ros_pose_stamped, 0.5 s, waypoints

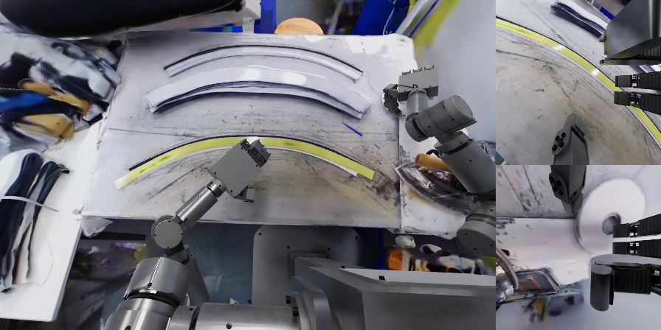R 609 -266 55, -20 -32 -93, -70 71 -9, 68, tips -59 -54 144, -78 -132 143, -55 -152 142, -6 -90 64. L 335 295 93, 9 13 -99, 96 -29 5, 70, tips -58 73 136, -72 151 129, -50 177 130, -11 105 32. Camera 124 260 747, 33 3 -94, 4 -100 -2
right_pose: {position: {x: 0.6091, y: -0.2656, z: 0.0550}, orientation: {x: 0.365, y: -0.911, z: 0.114, w: 0.155}}
right_gripper: {position: 0.0681}
right_thumb: {thumb_x: -0.0594, thumb_y: -0.0539, thumb_z: 0.1441}
right_index: {index_x: -0.0783, index_y: -0.1318, index_z: 0.1434}
right_middle: {middle_x: -0.0547, middle_y: -0.1516, middle_z: 0.1417}
right_ring: {ring_x: -0.0057, ring_y: -0.0901, ring_z: 0.0639}
left_pose: {position: {x: 0.3348, y: 0.2947, z: 0.0932}, orientation: {x: -0.798, y: -0.597, z: -0.075, w: 0.027}}
left_gripper: {position: 0.0702}
left_thumb: {thumb_x: -0.0579, thumb_y: 0.0729, thumb_z: 0.1356}
left_index: {index_x: -0.0715, index_y: 0.1506, index_z: 0.1288}
left_middle: {middle_x: -0.0499, middle_y: 0.1774, middle_z: 0.1300}
left_ring: {ring_x: -0.0111, ring_y: 0.1048, ring_z: 0.0322}

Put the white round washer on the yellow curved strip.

right_pose: {position: {x: 0.6064, y: -0.2708, z: 0.0321}, orientation: {x: 0.338, y: -0.919, z: 0.130, w: 0.156}}
right_gripper: {position: 0.0692}
right_thumb: {thumb_x: -0.0589, thumb_y: -0.0537, thumb_z: 0.1441}
right_index: {index_x: -0.0779, index_y: -0.1312, index_z: 0.1432}
right_middle: {middle_x: -0.0544, middle_y: -0.1511, middle_z: 0.1416}
left_pose: {position: {x: 0.3350, y: 0.2946, z: 0.0930}, orientation: {x: -0.798, y: -0.598, z: -0.075, w: 0.027}}
left_gripper: {position: 0.0734}
left_thumb: {thumb_x: -0.0577, thumb_y: 0.0735, thumb_z: 0.1352}
left_index: {index_x: -0.0711, index_y: 0.1498, index_z: 0.1287}
